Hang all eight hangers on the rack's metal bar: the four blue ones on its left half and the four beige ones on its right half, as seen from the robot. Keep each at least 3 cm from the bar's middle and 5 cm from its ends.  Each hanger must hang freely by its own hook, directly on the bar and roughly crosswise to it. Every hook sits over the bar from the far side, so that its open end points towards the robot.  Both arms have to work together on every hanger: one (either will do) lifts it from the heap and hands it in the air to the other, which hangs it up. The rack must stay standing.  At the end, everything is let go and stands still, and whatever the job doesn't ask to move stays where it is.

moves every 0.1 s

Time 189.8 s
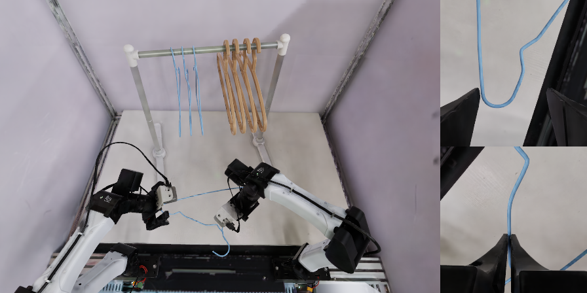C556 R521705320472594481428492569003 L458704319566573518528498404075

L519514519504494499500
L516510520505494499500
L511504519505494499500
L507501516505495499500
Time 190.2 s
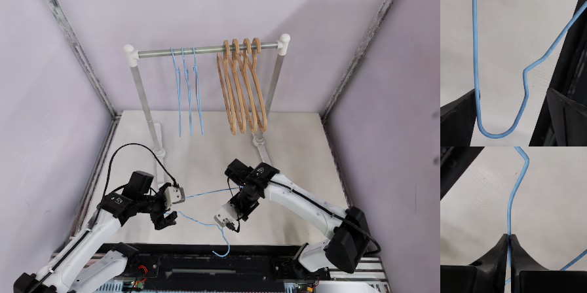C556 R521705320472594481428492569003 L463709321566573519529498404075

L504497514505495499460
L502497511504496500460
L501497509503497500460
L502497507502497500460
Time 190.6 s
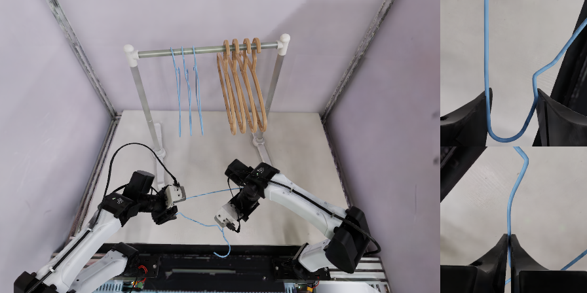C556 R521705319472594480428493569003 L463709322566572521531500405047

R499500502500500501526 L502497507502497500460
R499500502500500501526 L501497507502497500460
R499499501500500501522 L501497507503497499490
R500499501 L501496507503498499490
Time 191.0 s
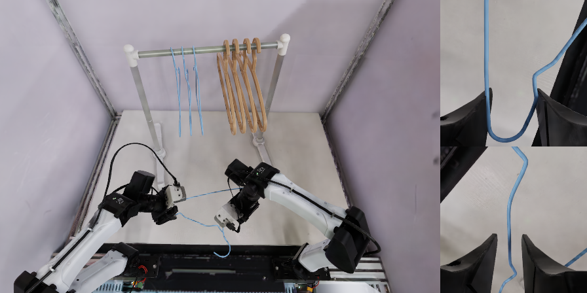C556 R521705319472594480428493569027 L463709322566573521531500405047

R502492503 L501496507503498499490
R505485504 L502495507503498499490
R512473504500502500500 L501495507503498499490
R520467502499503499500 L501495507503498499490
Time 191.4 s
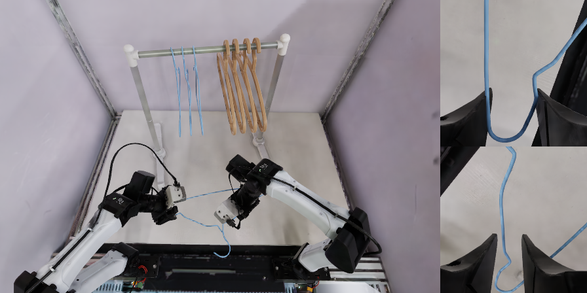C556 R521699322469594482430490570027 L463709322566573521531499405047

R527469496498505498500 L501496508501495496490
R531472491498507498500 L500496508498493494490
R530481487498507498500 L499497509494489490490
R527486487499508498500 L500497508491487486490
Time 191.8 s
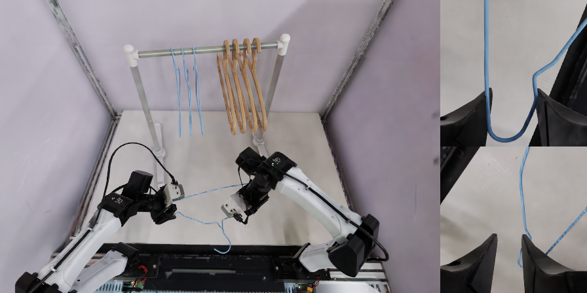C556 R527692321469594484434491574027 L461710323566572523537495407047

R521492490499507499500 L503499507488485482490
R518497492499508498500 L505500506487485480490
R517501494499507498500 L507500505487485479490
R516504494498507498500 L507499506487485478490
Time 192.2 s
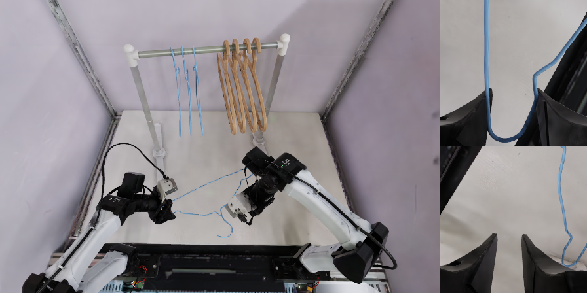C556 R530689320467593486438489578027 L460713323571566524550476417047

R516507495498507497500 L506499506487485478490
R515508495498506497500 L505499506487485477490
R514508496498506497500 L503500505487485477490
R513508497499506498500 L501500504487485477490
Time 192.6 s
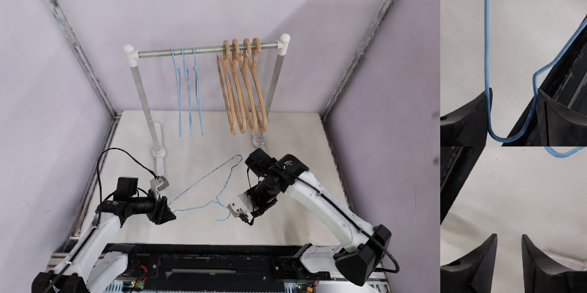C556 R533690319467594486441491580027 L459717323577557527558454433047

R512507498500506498500 L499498504488486477490
R512507498500505498500 L497497505488486477490
R511507499500505499500 L495496505489487477490
R510508500501505499500 L493495505489487477490
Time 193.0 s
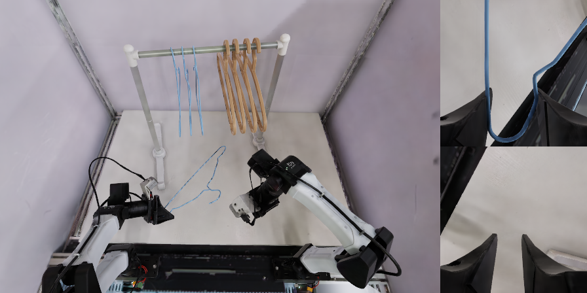C556 R535691319468594486444493582027 L456720323581547534558434453047

R510509500501505499500 L492493505489487477490
R508508501501505499500 L492491505490487477490
R508508502501505499500 L492487506490487478490
R508508503501506499500 L491485507490487478490
